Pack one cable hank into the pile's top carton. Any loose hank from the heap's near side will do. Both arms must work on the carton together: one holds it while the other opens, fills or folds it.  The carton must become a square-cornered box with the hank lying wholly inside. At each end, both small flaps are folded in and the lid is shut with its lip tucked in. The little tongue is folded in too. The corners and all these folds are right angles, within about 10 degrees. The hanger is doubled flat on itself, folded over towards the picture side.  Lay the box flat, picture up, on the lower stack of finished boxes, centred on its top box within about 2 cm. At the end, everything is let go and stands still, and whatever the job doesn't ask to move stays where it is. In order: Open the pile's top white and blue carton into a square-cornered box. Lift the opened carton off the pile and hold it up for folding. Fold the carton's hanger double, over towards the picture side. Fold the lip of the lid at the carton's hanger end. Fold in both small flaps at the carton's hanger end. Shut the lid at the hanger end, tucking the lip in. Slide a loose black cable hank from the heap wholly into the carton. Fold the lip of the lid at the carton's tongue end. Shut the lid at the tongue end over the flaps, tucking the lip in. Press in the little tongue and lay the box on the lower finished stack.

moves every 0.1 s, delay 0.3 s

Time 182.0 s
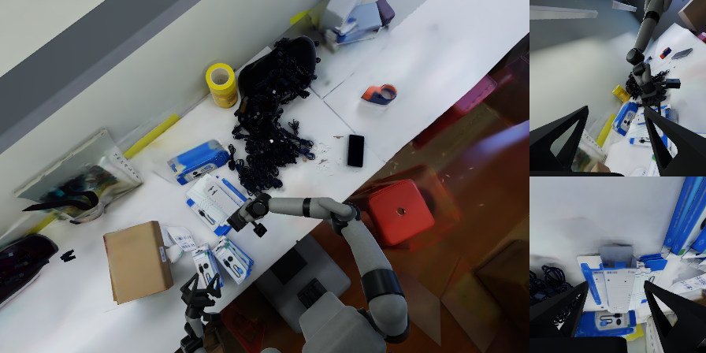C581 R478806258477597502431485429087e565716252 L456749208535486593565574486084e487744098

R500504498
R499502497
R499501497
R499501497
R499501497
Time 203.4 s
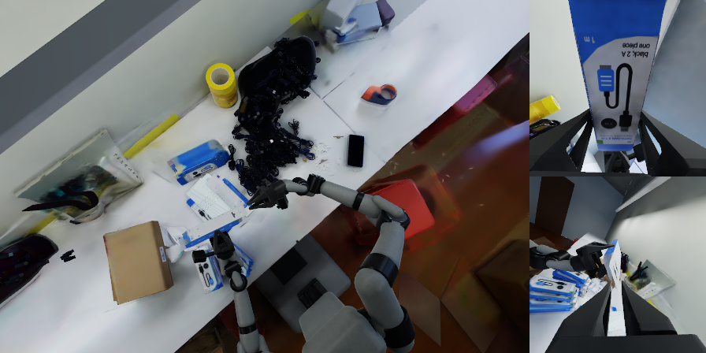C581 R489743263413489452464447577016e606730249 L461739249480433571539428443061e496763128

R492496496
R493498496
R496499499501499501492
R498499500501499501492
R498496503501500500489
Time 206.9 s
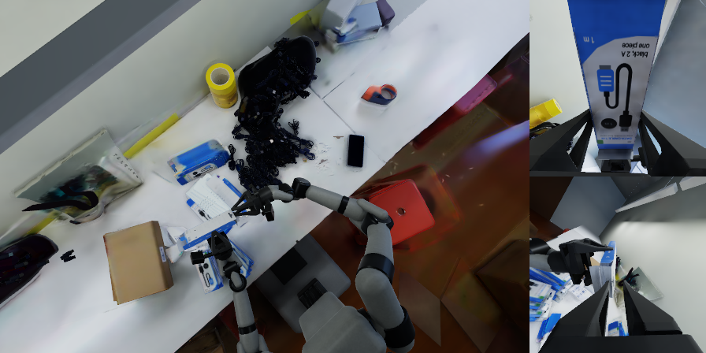C581 R477741258412487454473434570018e596737248 L459739248477433571540427445061e496763128

R498499494 L506501502
R498499494 L506501502
R499499494 L505501502
R498499494 L505501502
R498499494 L506500502
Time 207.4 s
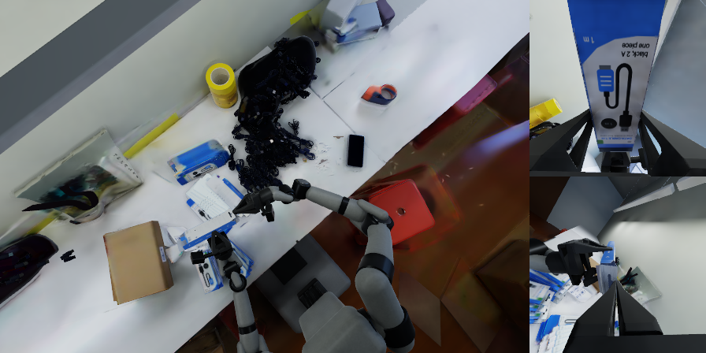C581 R477741258411486456475435572001e597738247 L459739248477433571540427445061e496763128

R498499494 L506500502
R498499494 L506500502
R498499494 L505501502
R498499494 L505501502
R498499494 L506500502
R498499494 L506500502
R498499494 L505501502
R499499494502498500514 L505501502
R500499495502497500508 L506500502
R507501498502497500511 L506500502
R514502503501498500505 L505501502
R518502506 L497499499
R519503506 L496498499
R514506500 L497499499
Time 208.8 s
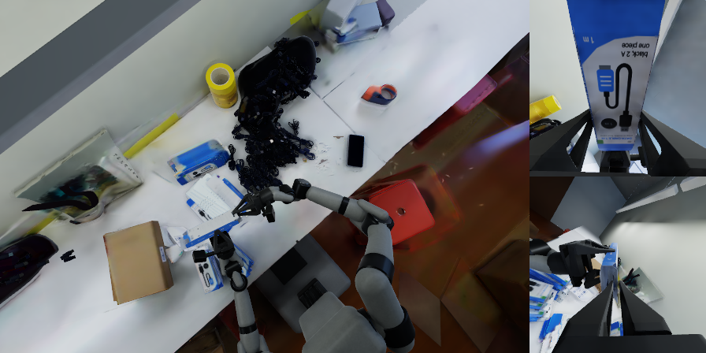C581 R478741257412487454473434570011e597737247 L461740249479434572539427444061e496763128

R510508493 L497499499
R504506489 L498499499
R499504490
R493499492
R489496493
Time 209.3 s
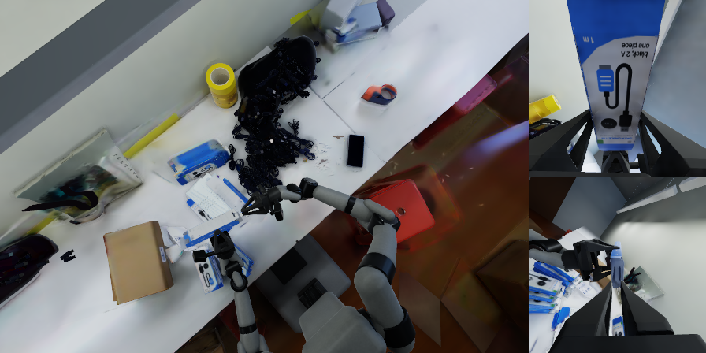C581 R484745258412487454472435571013e602736247 L461740249479434572539427444061e496763128

R490497493
R493499494
R496499497501500501495
R498499497501500501495
R499500498
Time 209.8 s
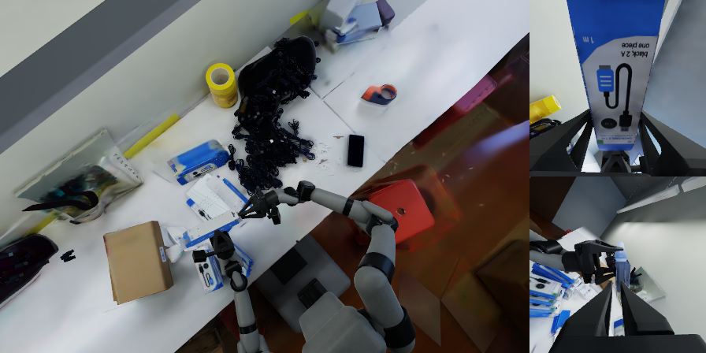C581 R482745255412487454472435571013e601738246 L461739249479434572539427444061e496763128

R499500498
R499500498
R499500498
R500500498502498499494
R501501498502497498494
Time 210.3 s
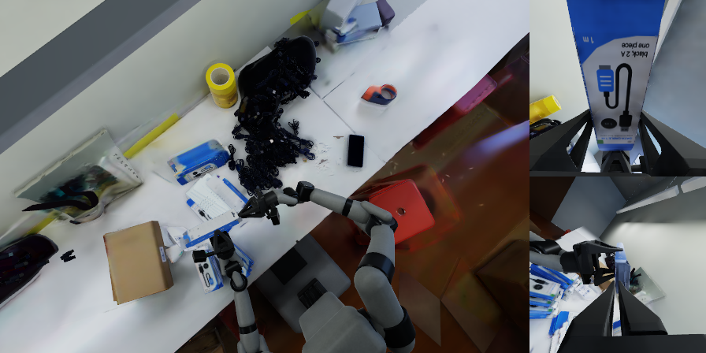C581 R481745255412486454473434570006e600738246 L461739249479434572539427444061e496763128

R501502497503495496500
R500503495504493495500
R500502495505491494500
R499502496505490494500
R498502496505491494500
